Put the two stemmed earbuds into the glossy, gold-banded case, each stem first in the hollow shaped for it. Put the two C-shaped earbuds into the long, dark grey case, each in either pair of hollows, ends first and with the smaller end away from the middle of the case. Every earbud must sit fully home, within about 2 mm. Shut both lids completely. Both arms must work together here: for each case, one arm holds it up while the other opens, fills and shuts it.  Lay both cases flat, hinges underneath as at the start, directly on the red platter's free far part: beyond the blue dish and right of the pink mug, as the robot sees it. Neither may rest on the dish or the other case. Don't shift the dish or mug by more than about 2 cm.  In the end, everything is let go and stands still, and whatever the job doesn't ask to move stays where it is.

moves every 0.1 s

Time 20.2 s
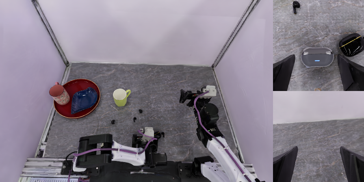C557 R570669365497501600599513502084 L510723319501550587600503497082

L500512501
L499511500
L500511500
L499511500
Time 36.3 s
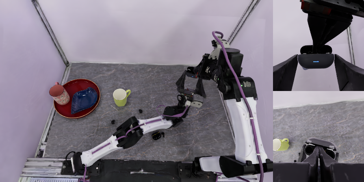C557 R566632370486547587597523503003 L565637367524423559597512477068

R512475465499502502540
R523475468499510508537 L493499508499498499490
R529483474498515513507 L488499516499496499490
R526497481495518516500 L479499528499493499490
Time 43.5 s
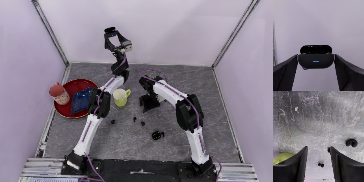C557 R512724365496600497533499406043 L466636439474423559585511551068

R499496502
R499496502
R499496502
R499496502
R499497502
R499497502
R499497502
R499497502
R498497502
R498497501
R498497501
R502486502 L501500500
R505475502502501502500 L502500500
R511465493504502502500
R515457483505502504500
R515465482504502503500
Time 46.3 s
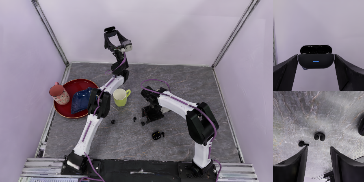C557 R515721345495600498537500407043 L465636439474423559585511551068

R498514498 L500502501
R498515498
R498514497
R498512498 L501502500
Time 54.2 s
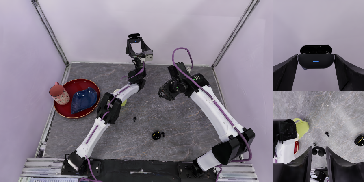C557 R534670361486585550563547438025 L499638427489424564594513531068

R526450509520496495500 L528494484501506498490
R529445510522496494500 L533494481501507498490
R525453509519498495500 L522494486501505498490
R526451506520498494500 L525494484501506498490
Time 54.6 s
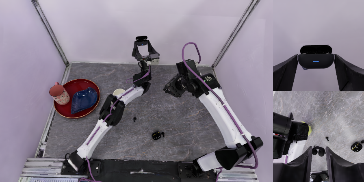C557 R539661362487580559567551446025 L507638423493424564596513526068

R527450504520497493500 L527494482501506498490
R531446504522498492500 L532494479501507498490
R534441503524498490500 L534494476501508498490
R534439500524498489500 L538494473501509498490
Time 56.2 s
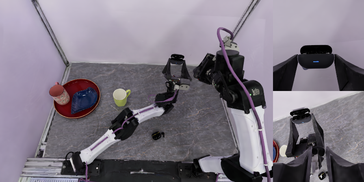C557 R564622360505545589594527481025 L550637387515424563599512492068

R513477519508499480500 L526496468500508498490
R508482522507498481500 L526496466500508498490
R504485521507498482500 L524496467500507498490
R501487520507498484500 L521496470500507498490
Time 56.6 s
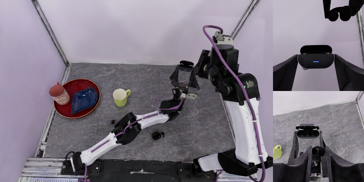C557 R566623366510546588598509484025 L559637376520424561598512483068

R500484516509498489500 L513496480500504498490
R497487514510499493500 L509496485500503498490
R496490512510501497500 L507496488500503498490
R494496510509501498500 L506496489500503498490
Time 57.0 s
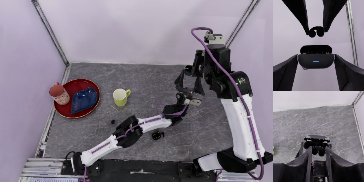C557 R565626369511546588599501487025 L563637370523424560597512479068

R497490507509501500500 L504496492
R499486505511502501500 L502496495
R500482504512502502500 L501496496
R499484503511502502500 L500496497
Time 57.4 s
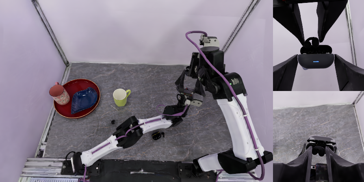C557 R563630370511546588599499488025 L564637369523424560597512478068

R498485504511502502500 L500496499
R497486505510502502500 L500496499
R497488505510502502500 L500497499
R499485504510502502500 L500497499
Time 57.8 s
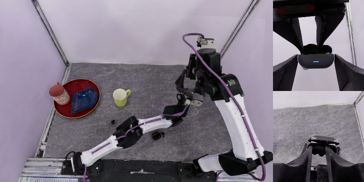C557 R562632370511546588599499488025 L564636368522423560597511478068

R500483503510502502500
R501481502510502503500 L501502500
R501480502510502503500 L501503501
R502481502509502503500 L501504502
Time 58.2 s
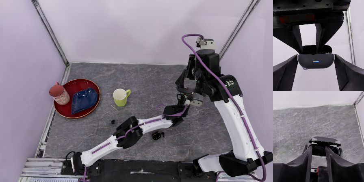C557 R562632370512545589599499488025 L564635368522423559597510477068

R502481502509502502500 L501504502
R501482502508502502500 L501504502
R501486502506501502500 L501504502
R500493502504501501500 L501505502
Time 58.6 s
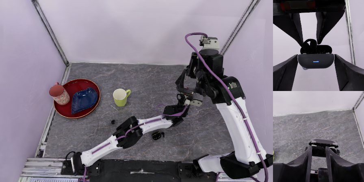C557 R562627370512538592599501486025 L564635368522423559597510477068

R500498502 L501504502
L501505502
L501505502
R499502500 L501504501
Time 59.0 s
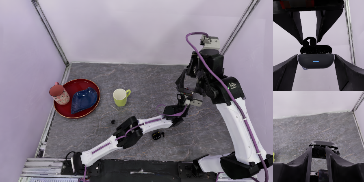C557 R562627371513537592599502485025 L564635368522423559597510477068

R499502500 L501504501
R499502500 L501503501
L501503501
L501503501
L501502500
hold
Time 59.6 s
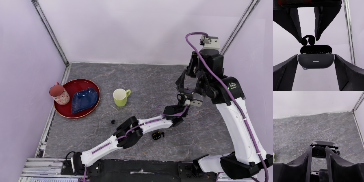C557 R562627371513537592599502486025 L564636368522423560597510477068

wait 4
R500504501
R499507503498499500500
R499508503
R499509504
R497511505
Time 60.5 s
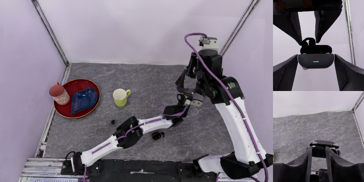C557 R562628371513538592599501486025 L564636368522423560597510477068

R497509505
R496505504501498501500
R497503503502498501500
R496503501502498501500
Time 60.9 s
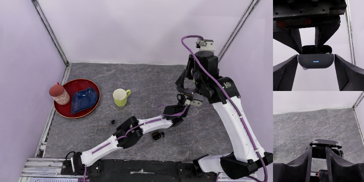C557 R562633372513541590599499486025 L564636368522423560597510478068

R497502500503498501500
R498498499503498501500
R499498499502498501500
R499498499
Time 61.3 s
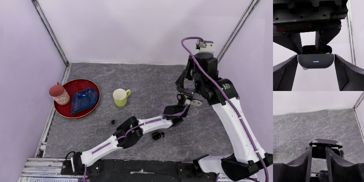C557 R562633372513539591599500486025 L564636368522424561597510478068

R499498499
R499498499501498501514
R499498499501498501506
R498498499
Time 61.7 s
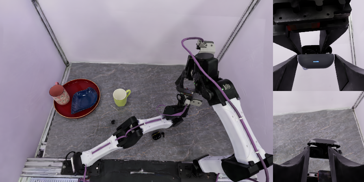C557 R562633372513539591599500486033 L564636368521423561597510478068

R496499500
R497499500
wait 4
R499497501
R499495501
R499492501
R499490501
R499488501
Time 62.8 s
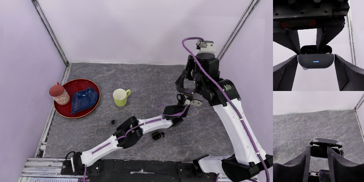C557 R561632371511539591599500488031 L564636368522423560597510478068

R500488501
R501489503 L500502501
R502492502 L499502502
R505497502500503499500 L497501502
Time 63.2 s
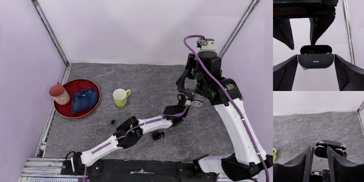C557 R560630371507538592600503491031 L565636368524423559597512477068

R506499502499504498500 L496499501
R507499502499504498500 L496499501
R507498502499504498500 L496499501
R507499501499504498500 L496499501
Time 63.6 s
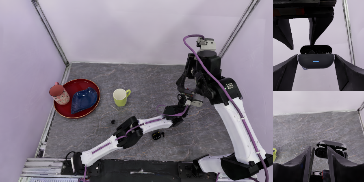C557 R560630372507538592600502491031 L565636368524423559597512477068

R507498500500504498500 L496499501
R506499499500503499500 L496499501
R504499500 L496499501
R503498500 L497499501
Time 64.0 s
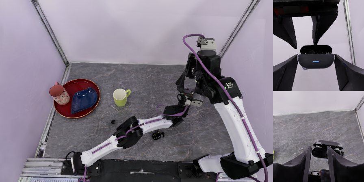C557 R561630372510539592599501489031 L565637368523423560597512478068

R502499500 L498498500
R501499500 L498498500
L499498500
L499498500
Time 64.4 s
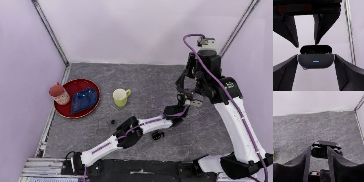C557 R561629372511539592599501488031 L564637368522423560597511478068

L500498499
L500498499
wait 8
R502490498
R504481496
R511472488502498500515 L494498508500498500490
R516473480502497499515 L488499517500496500490
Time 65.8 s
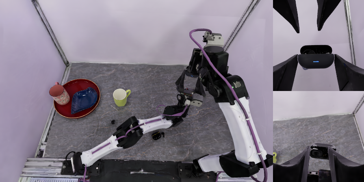C557 R564622371511535593599503487039 L564637368522423560597511478068

R513488482500496498511 L489498515500496500490
R509487476501492496500 L481498525501494500490
R505483472504489495500 L474498534500492500490
R504480471506487495500 L471498538500491500490
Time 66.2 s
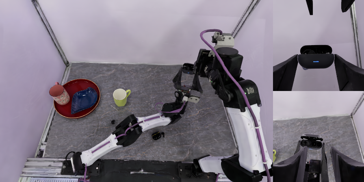C557 R567618366509534594599503490045 L561637373520423561598511481068

R498485476506486494500 L467498540500490500490
R491494483503484493500 L466498539501491500490
R483503493501483492500 L466498538501491500490
R484508502499486493500 L476498526501493500490
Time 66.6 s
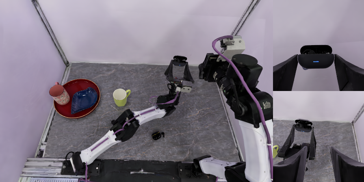C557 R567611357499526597600500501045 L552637385515423563599511490068

R481511506498486493500 L474498526501493500490
R477510507499486493500 L473498526501493500490
R473511509499484493500 L468498530500492500490
R477511509499487494500 L473498526500493500490
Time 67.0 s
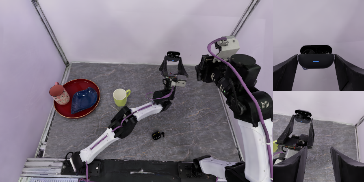C557 R563612358489528596599495512045 L544637394510423564599511498068

R472515512498486494500 L469498527500492500490
R468517514497485493500 L469498526501492500490
R462519515497483493500 L465498529500492500490
R470516513497486494500 L471497523500493500490
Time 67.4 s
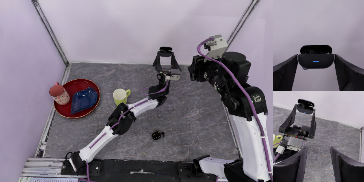C557 R556616361480532593597492523045 L535637402505423564599511505068

R469516512498486495500 L468498524500492500490
R467516511498485495500 L467497524500492500490
R461518512498483494500 L463497526501492500490
R467517511498486495500 L469497521500493500490
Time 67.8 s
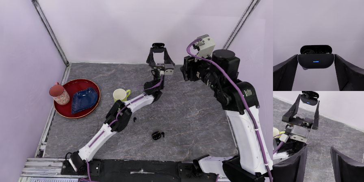C557 R549620363472535589594489534045 L527637410501423564599511512068

R466519511497486495500 L465497522501492500490
R465519510497486495500 L464497522501492500490
R460520510497484495500 L461497523500492500490
R467515508499487496500 L468497518501493500490
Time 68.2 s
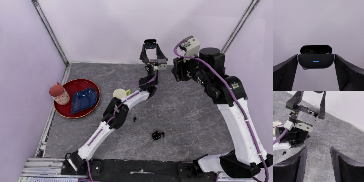C557 R543625366466541585590488542045 L519637416497423564598511518068

R467514507499487496500 L465497519501493500490
R466512505500487497500 L464497519500492500490
R460516506499485496500 L460497520501492500490
R467513506500487497500 L467496516501493500490
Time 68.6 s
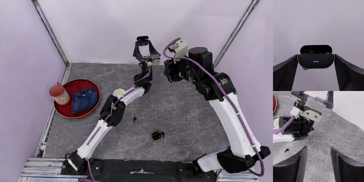C557 R534631368458546578584487552045 L507637423492423564596511526068

R467514505500487497500 L464497516501493500490
R467512503500487497500 L462497516501492500490
R461514502500485497500 L458496517501492500490
R466513502500487498500 L466496513501493500490
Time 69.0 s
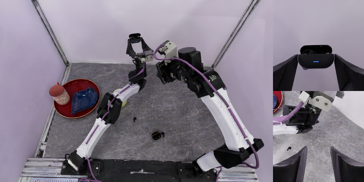C557 R526637369453550572579487560045 L497637428487423563594511532068

R466514501499487498500 L463496514501493500490
R466513500500487498500 L462496513500492500490
R460516499499486497500 L457496514501492500490
R466513499500488498500 L465496511501493500490
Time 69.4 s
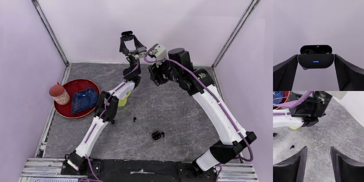C557 R518642370448555566573487567045 L487637433483423562592511539068

R467514499500488498500 L461496511501492500490
R468514497500487498500 L460496510501492500490
R463517495499486498500 L456496511501492500490
R467514496500487498500 L464496508501493500490
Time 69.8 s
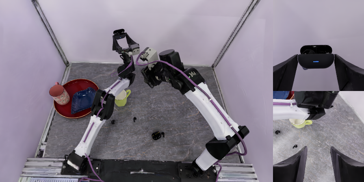C557 R511648370445558560567488574045 L476637436479423561589511545068

R467516495499487498500 L460496508501492500490
R467515494500487499500 L459496507501492500490
R463516492499486499500 L455496508501492500490
R467513493500488499500 L463496506501493500490
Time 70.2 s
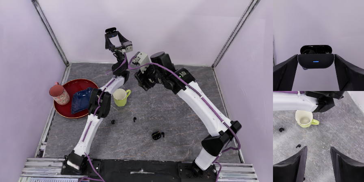C557 R505653369442561554561488578045 L466637439475423559586511550068

R467516492499488499500 L460496505501492500490
R468517491499488499500 L459495504501492500490
R464519490499486499500 L455495504501492500490
R469514491500488499500 L463495503501493500490
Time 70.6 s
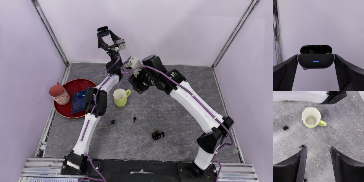C557 R497660367440565546553490584045 L453637442470424557581511557068

R469516490500488499500 L459495502501492500490
R469516489499488499500 L459495501501492500490
R465518486499486499500 L455495501501492500490
R470515488499488500500 L463495500501493500490
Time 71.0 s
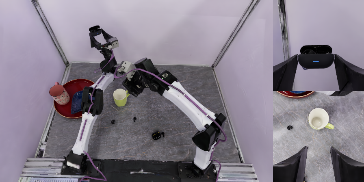C557 R490666365438568540547491588045 L442638443466424555577511563068

R470519486499487499500 L459495499501492500490
R470519485499487499500 L458495498501492500490
R467523484498486499500 L454495498501492500490
R471519485498488499500 L463495497501493500490
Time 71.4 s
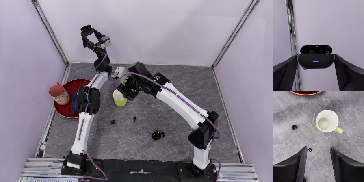C557 R485671363437570534541493591045 L432638444463424553573511567068

R471520484498488499500 L460495496501492500490
R472518483499488500500 L459495495501492500490
R469520480498486500500 L455495494501492500490
R473516482499488500500 L463495495501493500490
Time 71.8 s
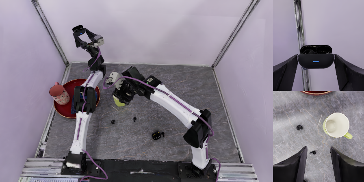C557 R478678359437573526533495594045 L419638444459423550567511573068

R473520481498488499500 L459495493501492500490
R474522480498488499500 L459495492501492500490
R471524478498487499500 L455495491501491500490
R476519481498488500500 L463495492501493500490
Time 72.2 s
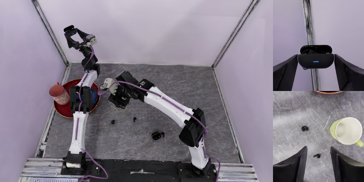C557 R474684356437575520527497596045 L409638443456423547563511577068

R476522480498488500500 L460494490501492500490
R477524480498488500500 L459495489501492500490
R475526479498488500500 L459495489501492500490
R476537477497488499500 L458495487501492500490
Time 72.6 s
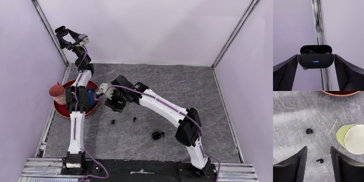C557 R468691352437577514520498598045 L396638441452423543556511582068

R477545475496488499500 L459495487501492500490
R484552479497490499500 L473494490501495500490
R489557483497491499500 L485494493501497500490
R492544487498493500500 L494495496
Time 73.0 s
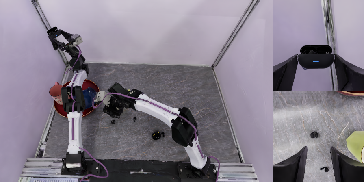C557 R465704348438578509515501599045 L388638439450423541552511585068

R492539490499494501500 L498494497
R492534491500494502500 L498495497
R493535490500494502500 L498495497
R494529489499494501500 L498495497
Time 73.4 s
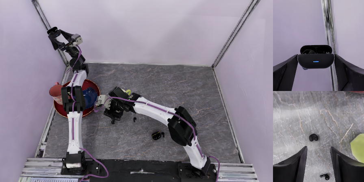C557 R464711348438578509514500599045 L388638439450423541552511585068

R494528489499494501500 L498495497
R495526489499495501500 L498495497
R496526488499495500500 L498495497
R497526487498495499500 L498495497
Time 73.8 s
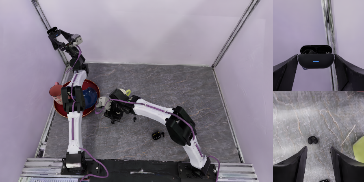C557 R464715349437577509514500599045 L388638439450423541552511585068

R497524488498495499500 L498495497
R498524487498495499500 L498495497
R499525486498495499500 L498495497
R499525486498495499500 L499497498
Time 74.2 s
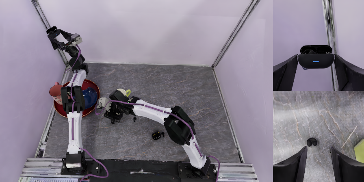C557 R463718349436577510514499599045 L388636439450423540552511585068

R499522486498495499500
R499519486498495499500 L500503501
R499516486498495499500 L500504502
R499515486498495498500 L500504502
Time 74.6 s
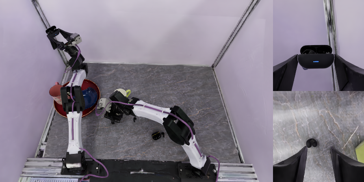C557 R463720349436576510514499599045 L387635438450423539552510585068

R500515486497495498500 L500504502
R500515486497495498500 L500504502
R501514486497495498500 L500504502
R501510490498496499500 L500504502
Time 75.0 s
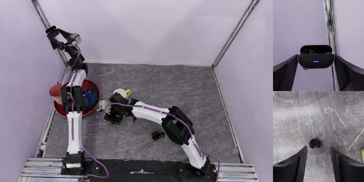C557 R463723346437578506511501599045 L387635438450423539552510585068

R500504495 L500503502
L500503502
R499498502 L500503502
R499498502 L500503502
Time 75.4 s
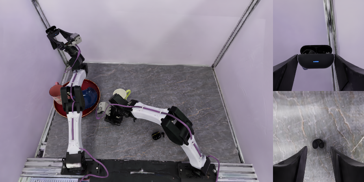C557 R463724345437577504509502600045 L387635438450423539552510585068

R500498502 L501503502
L500503502
L500503502
L500503501
L500503501
L500503501
L500503501
L500503501
L500503501
L500503501
L500503501
L500503501
L500503501
L500503501
L500502501
hold
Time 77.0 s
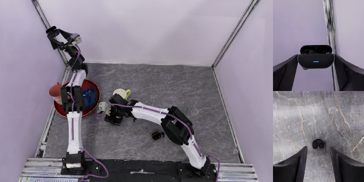C557 R463724345437577504509502600045 L387636439450423540552510585068

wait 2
R499504500500498500500
R498507499500497500500
R497510499500495500500
R496512498500495500500
R496514499500495500500
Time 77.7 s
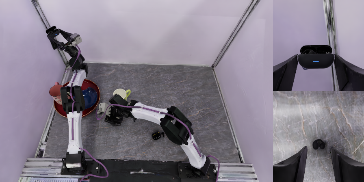C557 R463726345437578503507502600045 L387636439450423540552510585068

R496510500500496500500
R496508501501497501500
R495507501
R495505501
